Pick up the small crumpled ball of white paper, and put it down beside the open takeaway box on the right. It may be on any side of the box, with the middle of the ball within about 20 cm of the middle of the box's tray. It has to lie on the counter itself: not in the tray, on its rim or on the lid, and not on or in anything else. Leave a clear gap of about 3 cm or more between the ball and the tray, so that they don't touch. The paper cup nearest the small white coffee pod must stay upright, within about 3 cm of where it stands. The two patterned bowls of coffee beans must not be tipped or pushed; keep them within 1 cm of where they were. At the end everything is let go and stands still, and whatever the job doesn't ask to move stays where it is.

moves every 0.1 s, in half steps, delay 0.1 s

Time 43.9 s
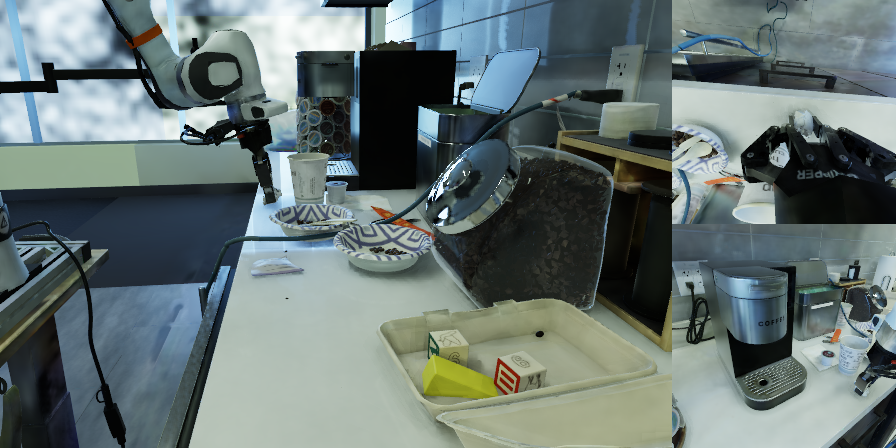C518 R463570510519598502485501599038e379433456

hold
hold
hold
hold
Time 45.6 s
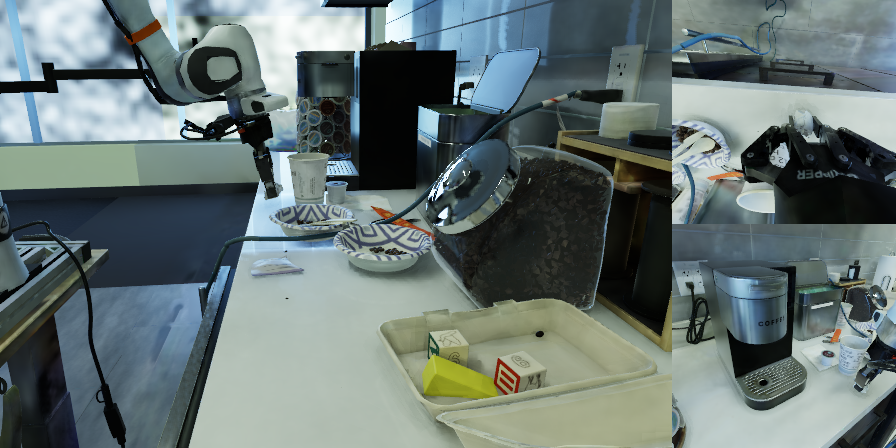C518 R465564510520598502486501599038e374431455

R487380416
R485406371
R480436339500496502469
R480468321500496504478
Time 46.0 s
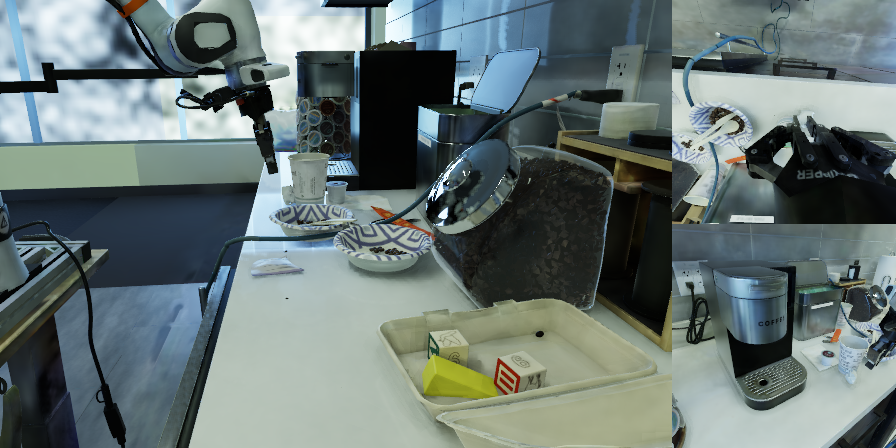C518 R467550497520598502486501599012e364427450

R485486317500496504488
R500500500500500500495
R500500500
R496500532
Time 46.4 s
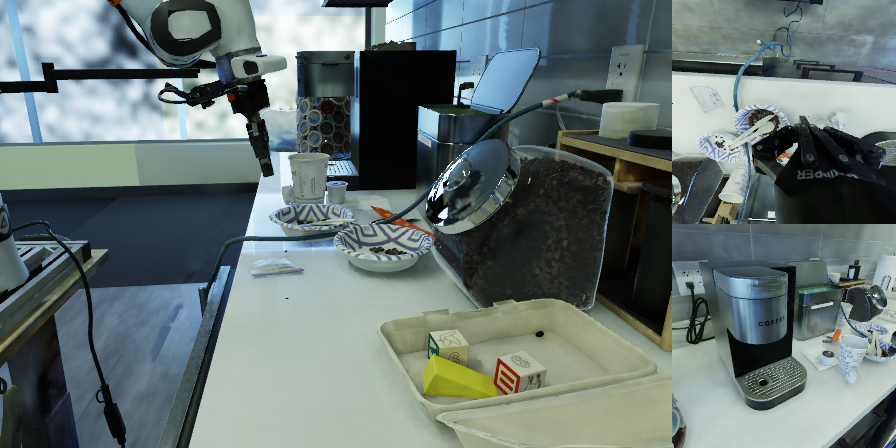C518 R467549480520598501487502599000e359425446

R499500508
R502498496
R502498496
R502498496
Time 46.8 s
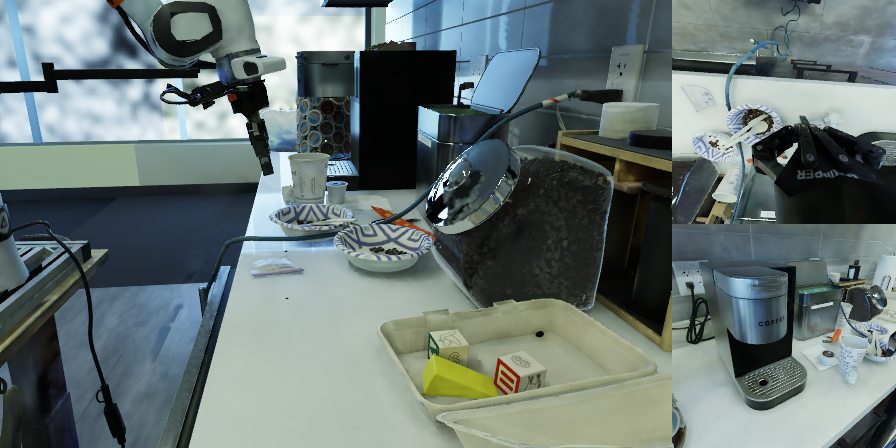C518 R467549483520598501487501599000e359425447

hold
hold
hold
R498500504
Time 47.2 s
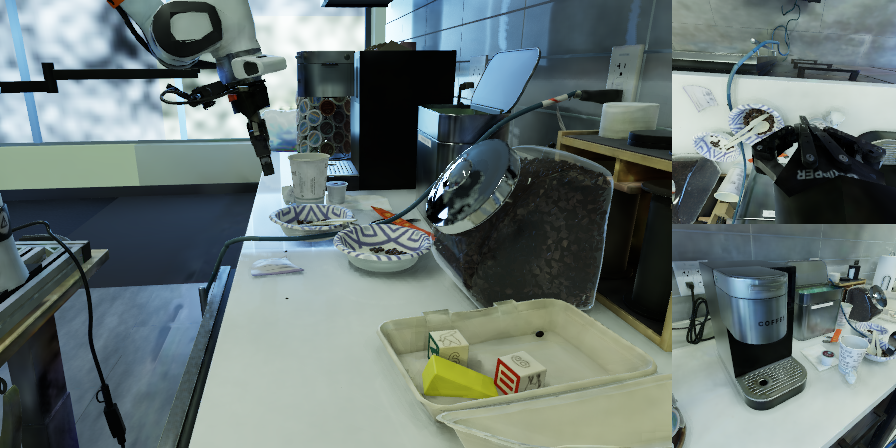C518 R467549482520598501487501599000e359425447

hold
hold
hold
hold
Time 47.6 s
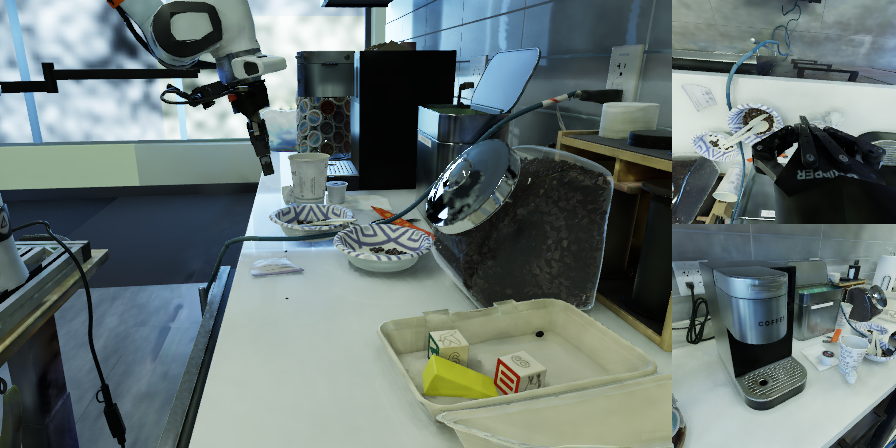C518 R467549482520598501486501599000e359425447

R492498515498518496514
R487498529497534492510
R480498550495548487518
R475500562492554483509
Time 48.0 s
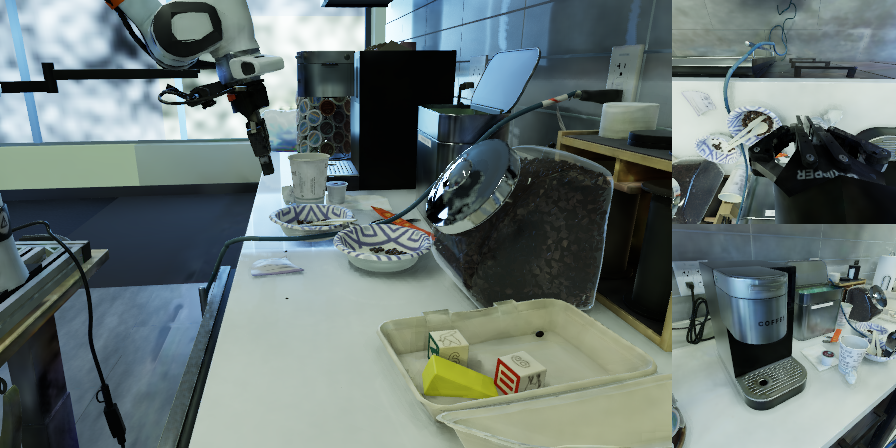C518 R466549486522598499498501600013e359425448

R474502571492558481519
R475504578492560481510
R485508581492560483519
R498510584492560483511
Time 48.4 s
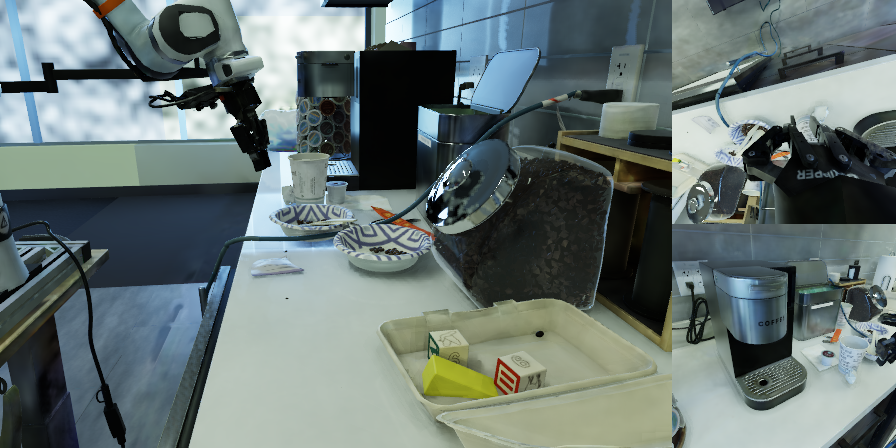C518 R461549499529595490526503597033e360426451

R520514585492562481520
R537518583492562481511
R550524572492562481520
R557526561492562481511
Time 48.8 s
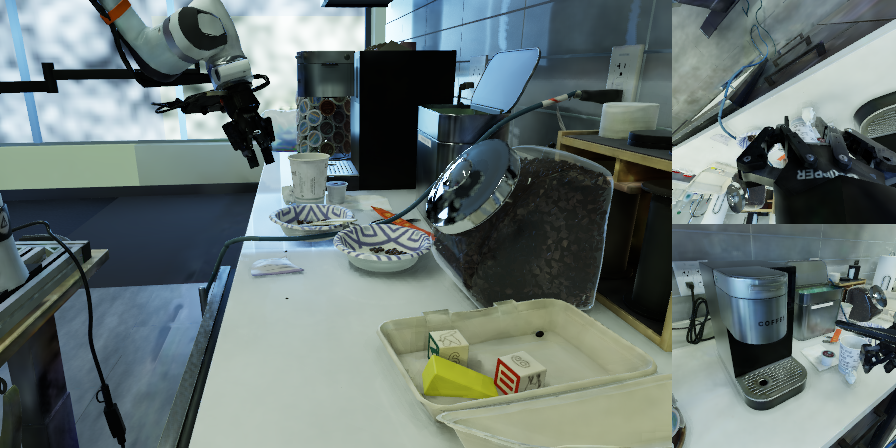C518 R461550509532593480550502587053e366428454

R557526547491544487520
R554522534493528491512
R544514519493514493510
R533506508493510493500
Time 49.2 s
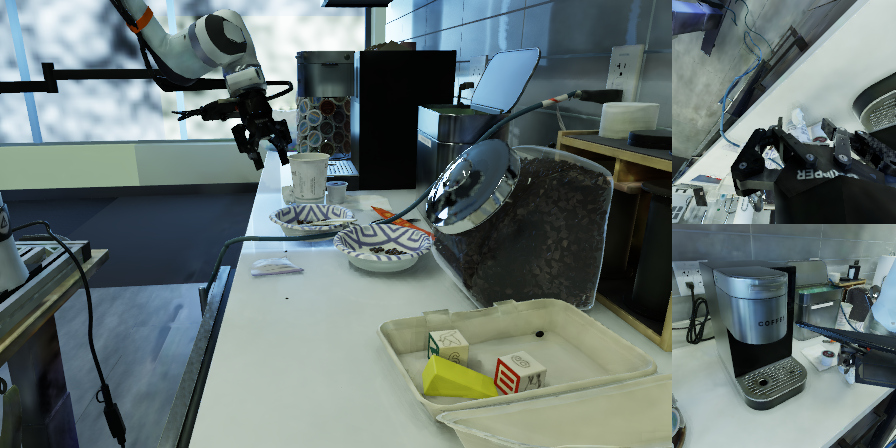C518 R466554517530591473566500575073e376432459

R524500501493506491500
R518496498493506491500
R515494496493504491500
R515494496493504493500
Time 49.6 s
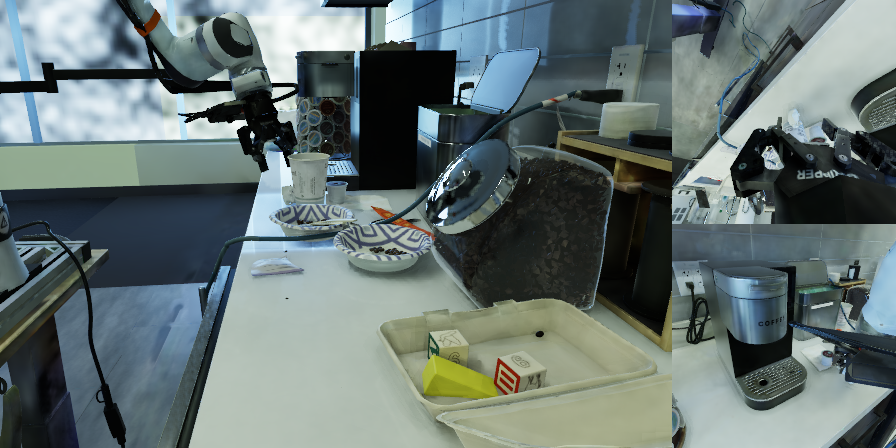C518 R468555518530591472567500574074e379434460

R510496497493504493500
R508500499494502495500
R506502501
hold
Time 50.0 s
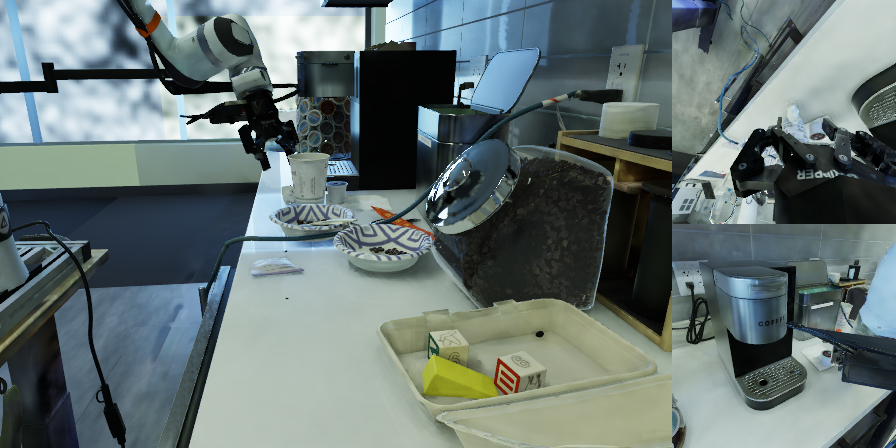C518 R469554518533589469568500573074e380434461

hold
hold
hold
hold
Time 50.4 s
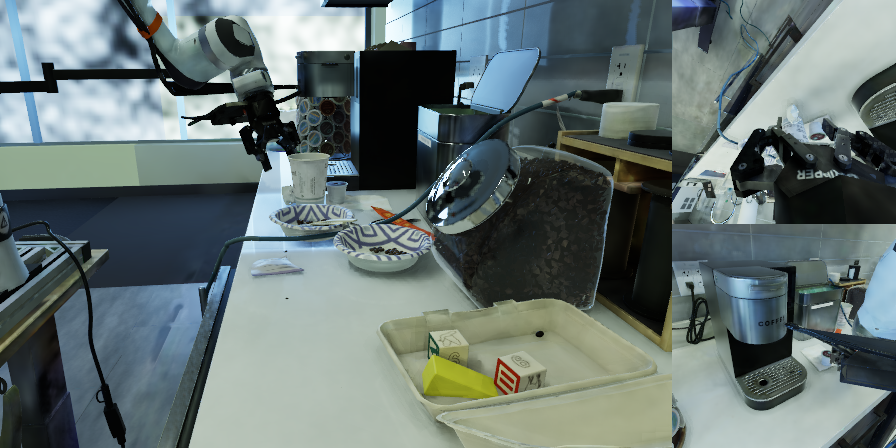C518 R470555517533589469569500573074e380435461

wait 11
R501512488498498498500
R507524477494496495500
R512542467493494493500
R514556461493496491500
R511550471499498494500
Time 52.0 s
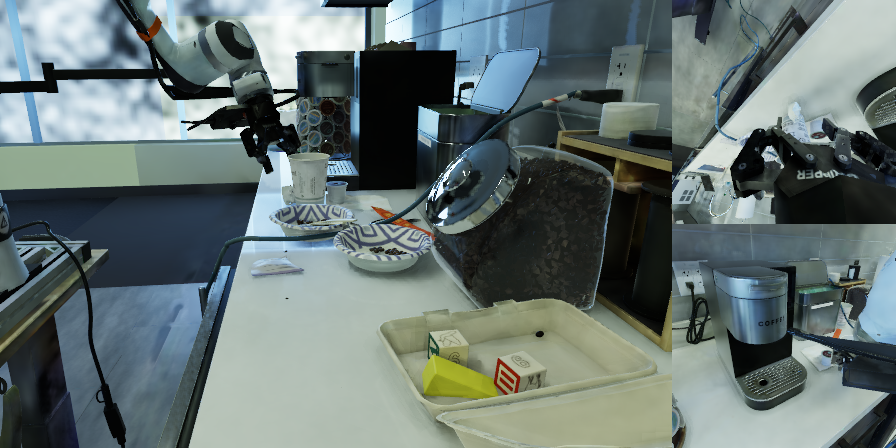C518 R471557513537586465566502575074e381435461

R510550481
R512546487
R511542489
R509534493
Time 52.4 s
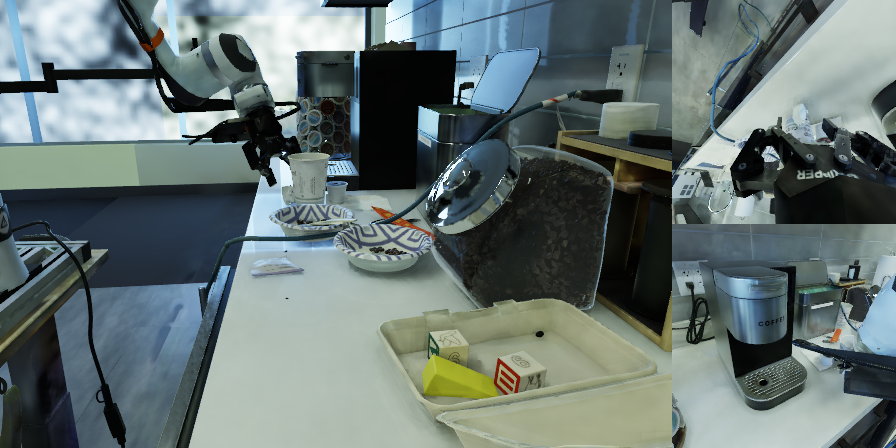C518 R473562510538585464566502575074e384437462

R507532495504500498494
R506530497504500498494
R508530497
R508530497506502499500
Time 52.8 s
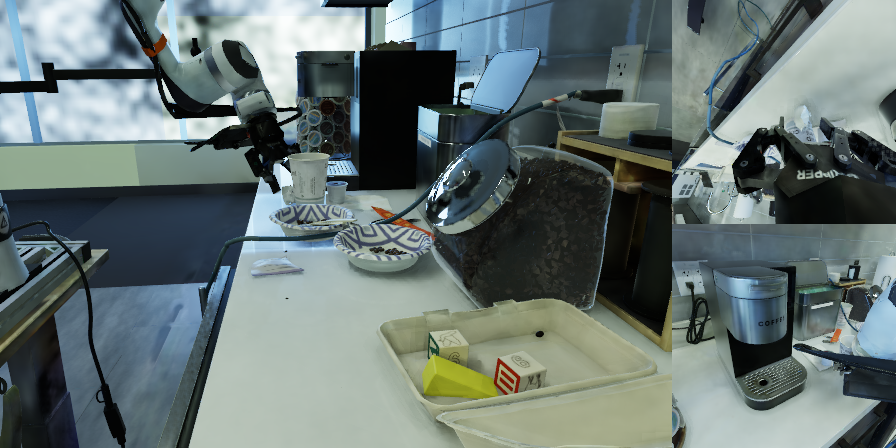C518 R474565509538585464565503576067e386438462

R508530497506502501500
R510530497506502501500
R508526501506500499460
R508520503506500499460
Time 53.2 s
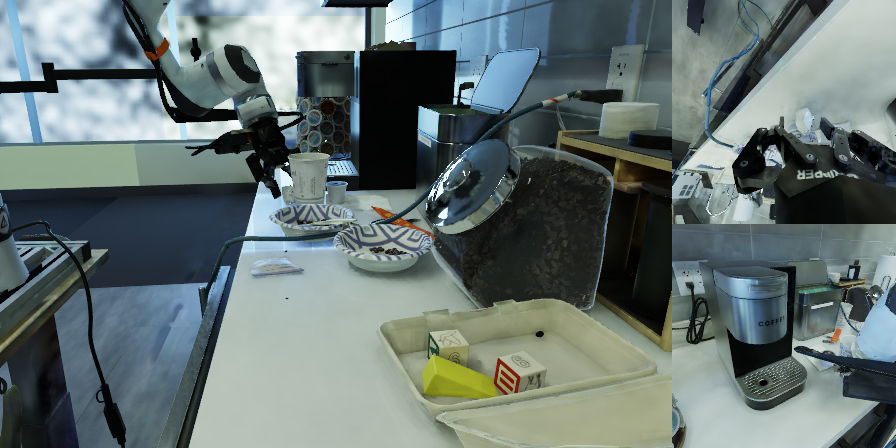C518 R475568508538585464566503575064e387439462

R506516505506502499460
R506514505506502499460
R506512505506502499460
R506512505506502499466
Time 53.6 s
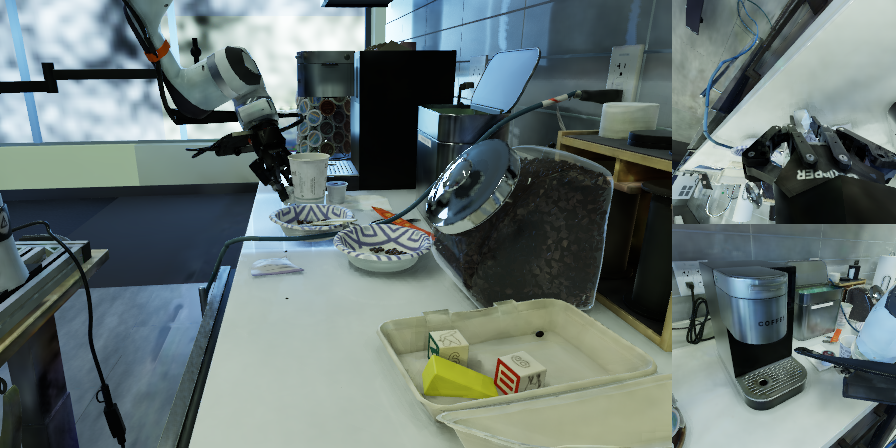C518 R475568508538585465566502575026e387439462

R504512504504500500474
R502510502502500500478
R500510502502500500478
R498508502502500500479
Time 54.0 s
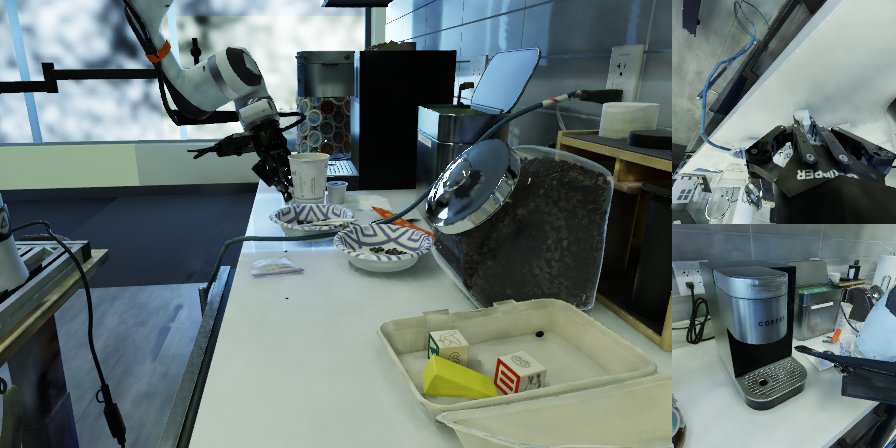C518 R476569508538586466566500575021e387439462

R498508502
R496508502
R496508502
R496508502
R496508502
R496508502
R496508502
R496508502
R496508502
R496508502
R496508502
R496508502
R494504501
R494500501
R494496503
R491492505
R487484509
R485478510
R485478510
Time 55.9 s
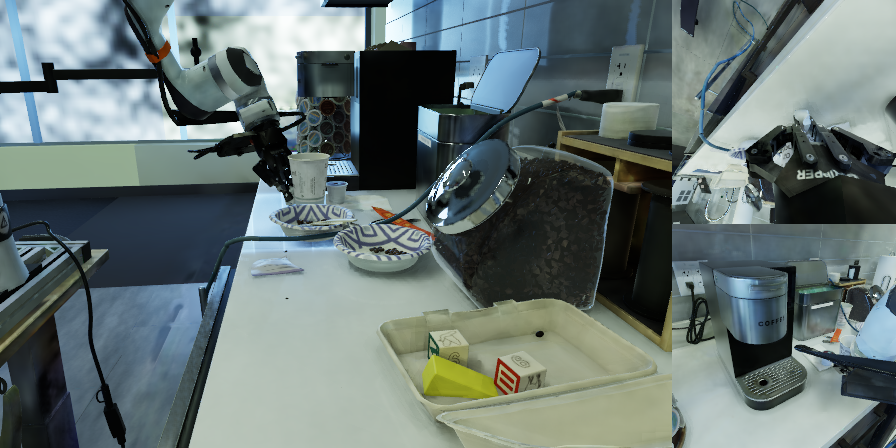C518 R476569509539586467566500575021e387439462

R485478506
R488478503
R488478501
R490478501
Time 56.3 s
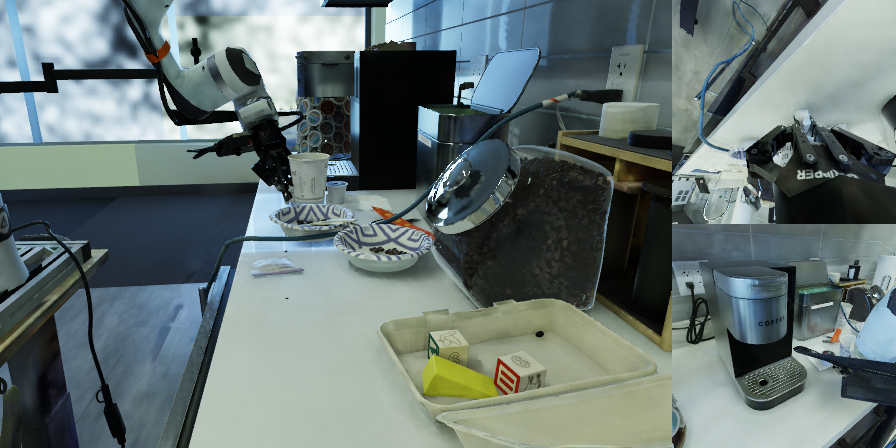C518 R476569509539586467565500576021e387439462

R490478501
R490480499
R490482497
R491488493
R491494491
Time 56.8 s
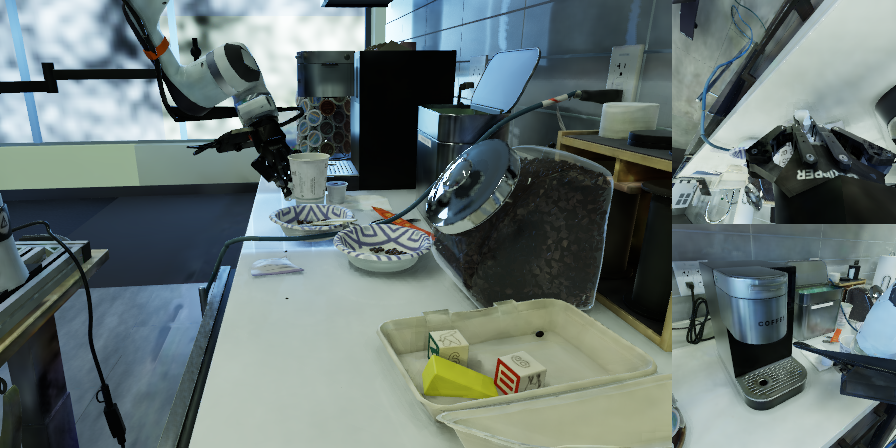C518 R475566511539586468566498575021e386438462

R493500491
R497502494
R498502496
hold
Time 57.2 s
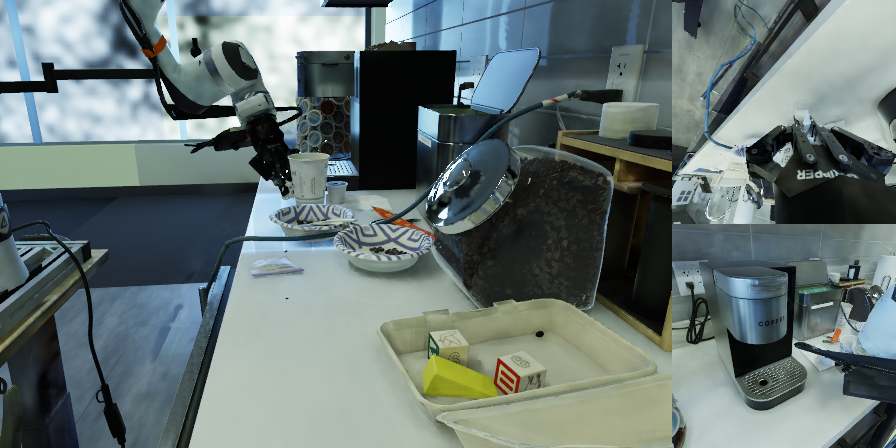C518 R474566510538586467566500575021e385437462

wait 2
R491486505
R479470510
R458444515
R442422517
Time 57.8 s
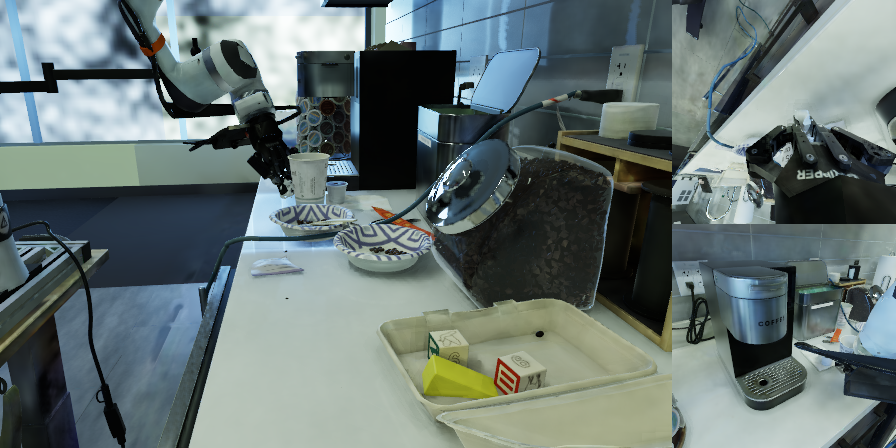C518 R472564511538586467566500575021e383436462

R432406480
R428398441
R449420383
R470444344
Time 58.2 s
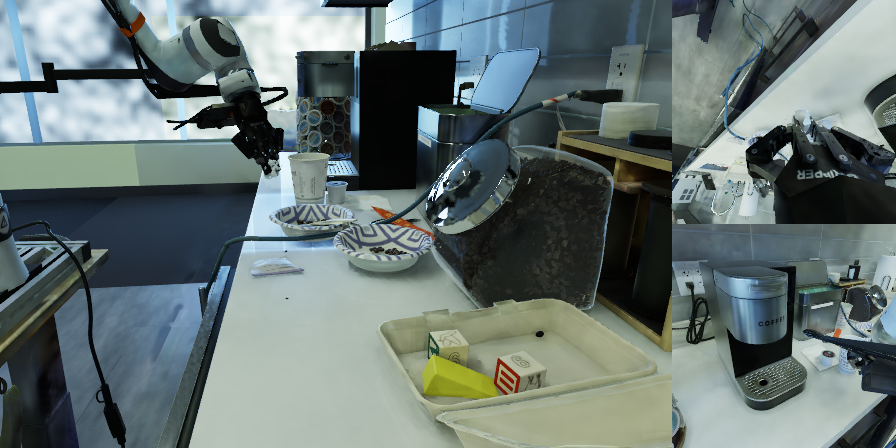C518 R463551507537586466566501575021e370430457

R494472320
R509490318
R520498323
R526500330504496496490
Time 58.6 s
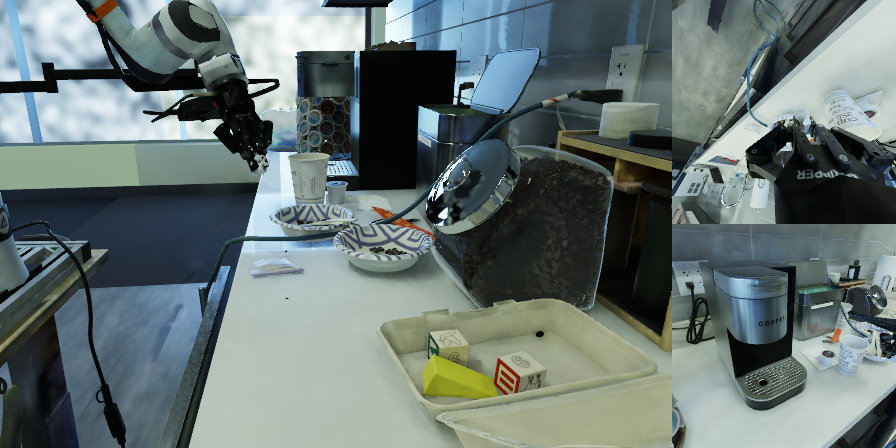C518 R462547483536586464567503574021e358425450

R535498335502496496490
R539496337503494494490
R543496340503494494490
R547496338503494494490
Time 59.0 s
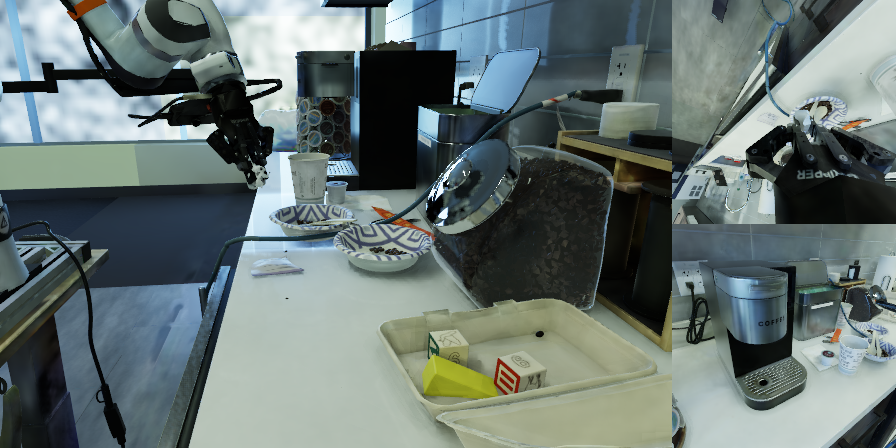C518 R466547456535587465568502573021e353424445

R549498338501494494490
R551500339501494494490
R554502341500494496490
R558508342500492496490
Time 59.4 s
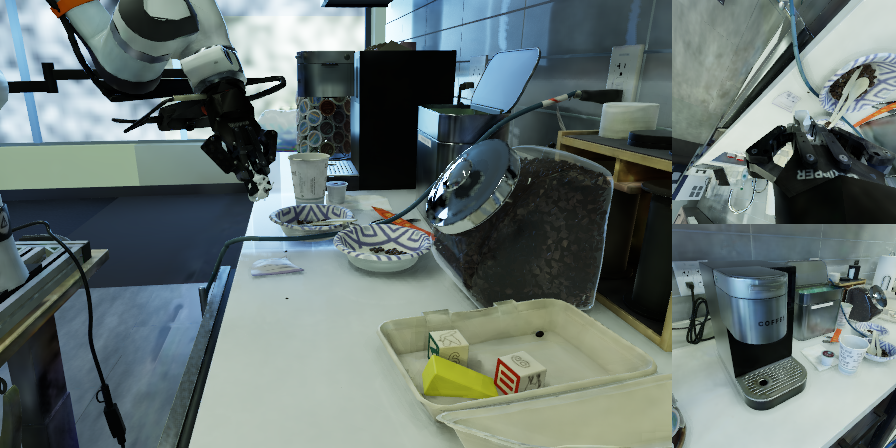C518 R471546427536587465568501573021e354424440

R567508339500492498490
R575510336498494498490
R580512332498494498490
R581514334
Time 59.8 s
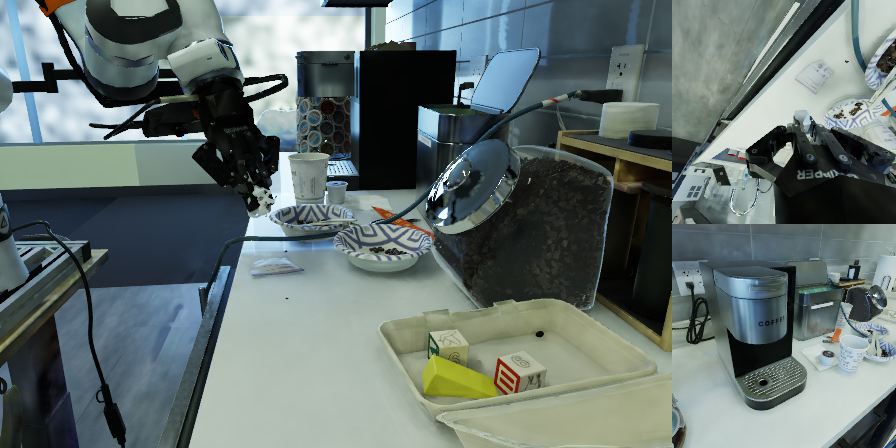C518 R476545405537586465567501574021e358425437

R582514332
R582516330
R584516326
R585518324
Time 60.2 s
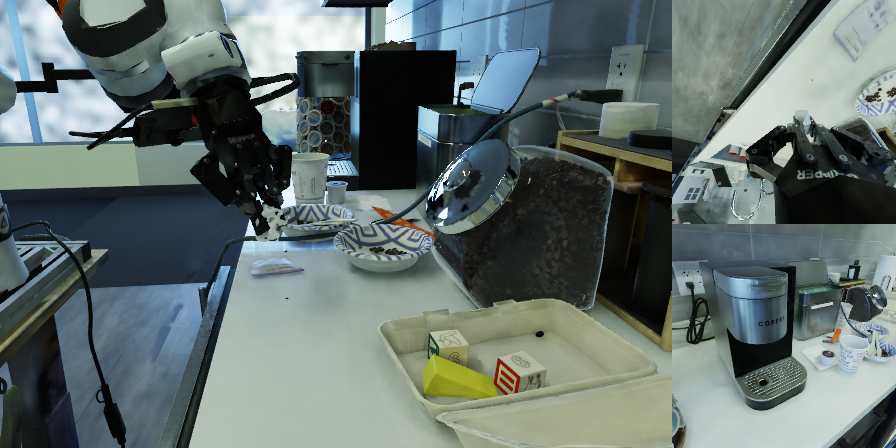C518 R483545380536587467567500574021e368428431

R585532324
R584546328
R580572350
R573596370
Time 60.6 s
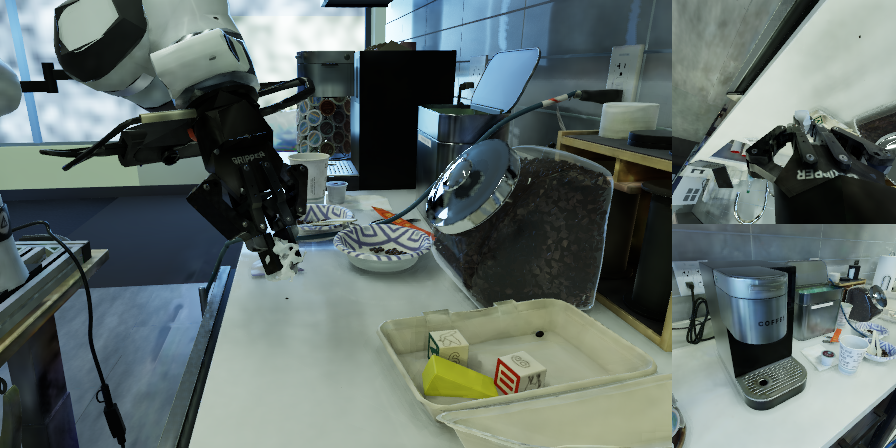C518 R490548353536587467567501574021e381435422

R563608411
R555610442
R546590467
R540568480
